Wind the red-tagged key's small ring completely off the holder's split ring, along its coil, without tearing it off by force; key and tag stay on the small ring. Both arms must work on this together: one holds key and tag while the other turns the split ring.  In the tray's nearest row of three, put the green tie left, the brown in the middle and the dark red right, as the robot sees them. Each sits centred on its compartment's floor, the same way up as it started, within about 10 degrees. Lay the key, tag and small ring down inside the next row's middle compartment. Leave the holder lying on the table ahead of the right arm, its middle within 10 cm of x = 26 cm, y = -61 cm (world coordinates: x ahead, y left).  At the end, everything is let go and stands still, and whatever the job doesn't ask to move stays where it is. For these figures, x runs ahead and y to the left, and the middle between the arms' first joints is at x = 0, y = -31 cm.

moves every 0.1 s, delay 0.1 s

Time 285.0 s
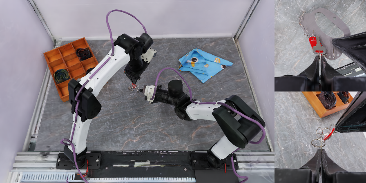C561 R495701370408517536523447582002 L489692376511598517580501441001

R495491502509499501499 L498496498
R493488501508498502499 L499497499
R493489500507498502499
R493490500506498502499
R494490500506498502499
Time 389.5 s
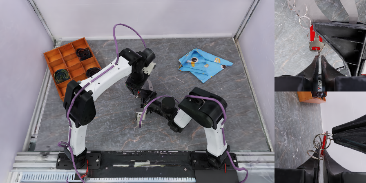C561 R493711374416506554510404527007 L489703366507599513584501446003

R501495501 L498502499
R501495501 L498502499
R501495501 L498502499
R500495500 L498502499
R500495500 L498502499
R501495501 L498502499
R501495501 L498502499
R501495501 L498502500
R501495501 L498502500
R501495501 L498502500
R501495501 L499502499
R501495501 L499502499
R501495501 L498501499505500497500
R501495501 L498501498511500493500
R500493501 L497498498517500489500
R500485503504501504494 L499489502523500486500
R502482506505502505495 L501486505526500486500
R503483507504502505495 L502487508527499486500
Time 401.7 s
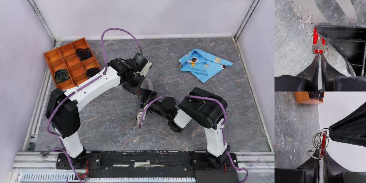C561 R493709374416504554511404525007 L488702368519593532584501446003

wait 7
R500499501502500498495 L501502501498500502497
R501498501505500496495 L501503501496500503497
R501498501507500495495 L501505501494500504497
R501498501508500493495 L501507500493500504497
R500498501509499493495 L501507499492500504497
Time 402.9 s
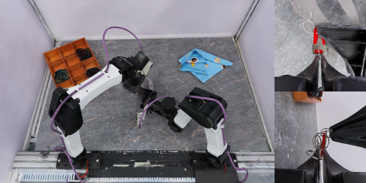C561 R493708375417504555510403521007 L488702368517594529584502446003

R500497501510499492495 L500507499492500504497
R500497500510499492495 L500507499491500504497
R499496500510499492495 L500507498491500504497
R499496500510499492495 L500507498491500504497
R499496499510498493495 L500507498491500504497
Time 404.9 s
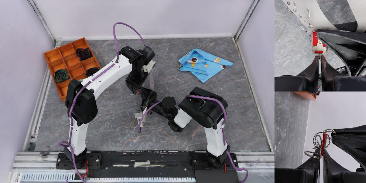C561 R493707375416506555492400499007 L488703368506599512585501447003

R500495500
R500495500
R500495500
R500496500
R500495500
R500496500
R500495501
R500495501
R500495501
R500495501
R500495501
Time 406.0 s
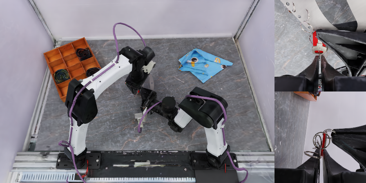C561 R493707375416507554492400499007 L488704368506599512584501446002

R500495501
R500495501 L501501500
R500495501 L500502500
R500495501 L500503500
R500494501 L500503499
R500492501502501502495 L500502499
R500491501502501503495 L500502499
R500489501503501503495 L499501499
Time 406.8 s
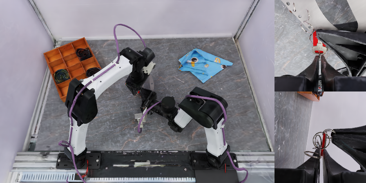C561 R493709375416509554490401501007 L488705368506599512584501446002

R500488501503501504495 L499501498
R500487501504501504495 L499500498
R500485501504501505495 L499498498
R500484501504500505495 L499497498
R500484501504500505495 L498497498
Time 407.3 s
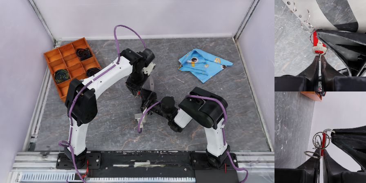C561 R493710375417511554488401503007 L488706368506599512584501446002

R500484500504500505495 L498497498
R499484500505500505495 L498497498
R499484500505500505495 L498497498
R500484501505500505495 L498497498
R499484500505500505495 L498496497
R499484500505500505495 L498495496
R499484500505500505495 L497494496
R499484500505500505495 L496494495
R500484500505500505495 L496493495
R500485501505500505495 L496493494
R500485501505500505495 L495493494
R500485501505500505495 L495493493
R500485501505500505495 L495493493
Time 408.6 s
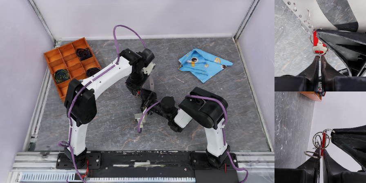C561 R493710375417511554489401503007 L488706368507599513584501446002

R500485501505500505495 L495493493
R500485501505500505495 L495493493
R500485501505500505495 L495493493
R500485501505500505495 L495493494
R500487501504501504495 L496495494
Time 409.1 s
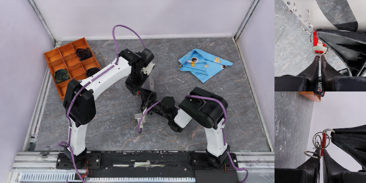C561 R493709375416510554490401502007 L488705368507599513584501446002

R501489501504501504495 L497497495
R501490501503501503495 L498498496
R500491501503501503495 L498499496
R501491501503501503495 L498499496
R501491501503501503495 L498499497
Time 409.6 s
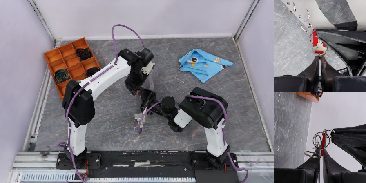C561 R493708375416508553491400501007 L488705368508599514584501446002

R501492502503501503495 L498499497
R501492502503501503495 L499500498
R501492502503501503495 L499500498
R502492502503501503495 L499500498
R502492502503501503495 L499500498
R501491502503501503495 L499500498
R501491501503501503495
R500491501503501503495
R501491501503501503495
R501491501503501503495
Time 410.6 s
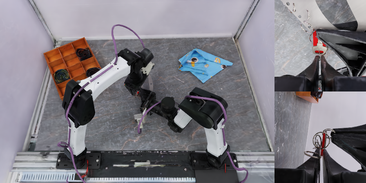C561 R492708374415508553491400501007 L487704367507599513584501446002

R501491502503501503495
R501491501503501503495
R501491502503501503495
R501491502503501503495
R501491502503501503495
R501491501503501503495 L500500499
R501491501503501503495 L499500498
R501491501503501503495 L499501498
R501491501503500503495 L498501497
R501492502502500502495 L498502497
R501493502 L498503497
R501493502 L498503496
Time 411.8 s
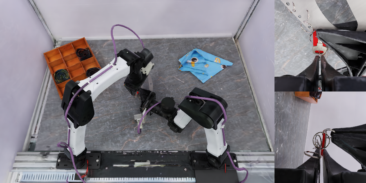C561 R492708374415507553491400500007 L487704367507599514584501446002

R501493502 L498503496
R501493502 L498503496
R501494501 L498503496
R501494501 L498504496
R501494501 L498504496
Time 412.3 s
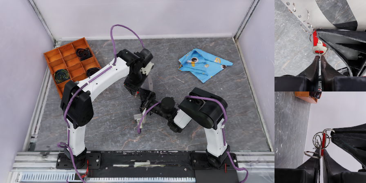C561 R492708374415507553491400500007 L487704367508599515584502446002

R501494501 L498504496
R501494501 L498504496
R501494501 L498504496
R501495501499501503495 L500503497500500500498
R501497501497501505495 L501503498503500498498
R501498501495501506495 L501503499505500497498
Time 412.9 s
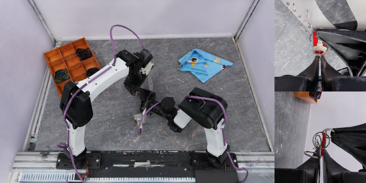C561 R492708374415507553492400500007 L487704367508598516584502446002

R501499501493501507495 L503503500506500496498
R502500502492501508495 L503503501507500495498
R502501502492501508495 L503503500507499495498
R502501502491501508495 L503503500508499494498
R502501502491501508495 L503502501508499494498
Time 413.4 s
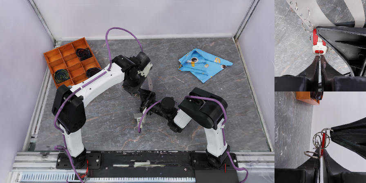C561 R492708374415507552496400508007 L487704366513596525584502446002

R502502502491502508495 L503502501508499494498
R502503502491502508495 L502502501507499494498
R502503502491502508495 L502502501507499494498
R502504502491502509495 L502502500507499494498
R502504502491502509495 L502502500508499494498
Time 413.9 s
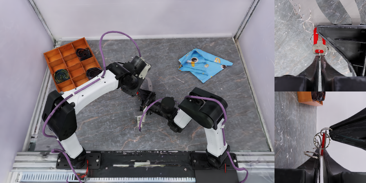C561 R492709373414507551502402517007 L487704366520591535584502446002

R502504501491502509495 L502502500508499494498
R502502502493502507495 L503501500505499496498
R503501502495503506495 L503501501502499497498
R503501503497503504495 L503502501
R503501503498503503495 L503503501
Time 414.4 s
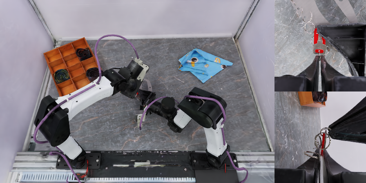C561 R491710373414506551508403525007 L486704366524587542584503446002

R503501503499503503495 L503503500
R503501502499502502495 L503503500
R503500502499502502495 L502502500
R503499502500502502495 L502501500
R503499502 L502501500
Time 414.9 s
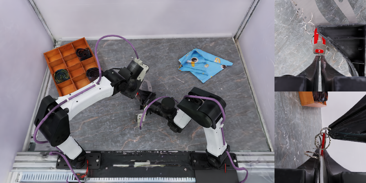C561 R491711373414506551509404527007 L486704366525587543585502447002

R502498502 L502501500
R502498502 L502501500
R502498502 L502501499
R502498501 L502501499
R502499501 L502501499
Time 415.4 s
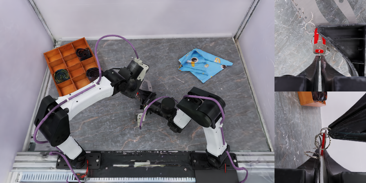C561 R492711373414505551510404527007 L487704366525587543585502447002

R501499501 L501501499
R501498501503501499495 L501504499498500501498
R501496501505501497495 L501507500496500502498
R501495501507501496495 L501509501495500503498
R501493501509500495495 L501510501494501503498
R500490500511499495495 L500507500493501504498
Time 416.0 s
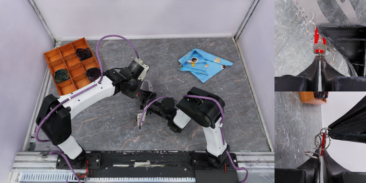C561 R492712374416507553508404526007 L487705367524587542585503447002

R498487499512498496495 L499504498492501504498
R497485497513498496495 L498503497491501504498
R496484496513497496495 L498503497491501504498
R495484495513496496495 L497503496491501504498
R495483495513496496495 L497503496491501504498
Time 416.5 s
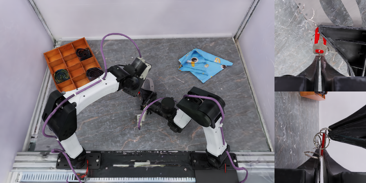C561 R494712375417509555502402518007 L488706368520590538585503447002

R494483494513496496495 L497502496491501504498
R494483494514496496495 L497502496491501504498
R494482494514495496495 L497502496491501504498
R493482493514495496495 L497502496491501504498
R493483493512495497495 L497502495492502504498
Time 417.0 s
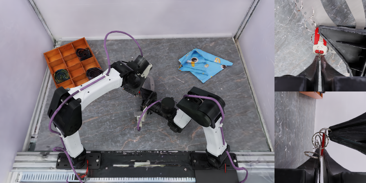C561 R494711376418509556496401509007 L488707369517593533585503448002

R493483493510495499495 L497502495493502503498
R492484492508494500495 L496501495495502502498
R492484492507494500495 L496501495495502502498
R492484492507494500495 L496501495495502502498
R492485492506495501495 L496501495496502502498
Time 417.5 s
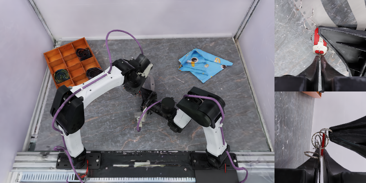C561 R494710376418509557493400505007 L489707369516594530585502448002

R493485493505495501495 L496501495497502501498
R494486493504496502495 L497501496
R495487494504496502495 L498501497
R496487496503497503495 L499501498
R497487496503498504495
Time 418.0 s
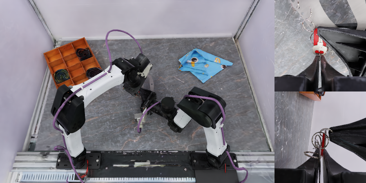C561 R493710375417510554490401503007 L488707368515595526585501448002

R498487497503499504495
R498487498503499504495
R499487499504500504495
R499487499504500505495 L501500502
R499487499504500505495 L501500502
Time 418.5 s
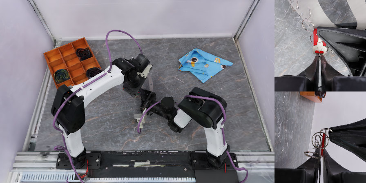C561 R493710374416511553490401504007 L487707367514596525585501448002

R500487500504500505495 L501500502
R501485500506500503495 L501501502500502501498
R500484500509500502495 L501501502498502502498
R500483499511500500495 L501501502496502503498
R500484499513500498495 L501503501495502504498
R500484499514500498495 L501505501494502504498
